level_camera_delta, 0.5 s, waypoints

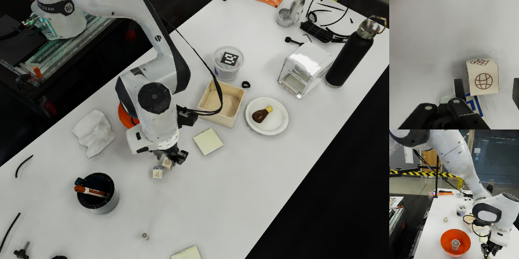R -78 848 335, 0 100 0, 91 0 -41, 47. Camera 903, 1 89 46, 100 -1 0

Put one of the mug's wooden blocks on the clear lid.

R499517502501483501499
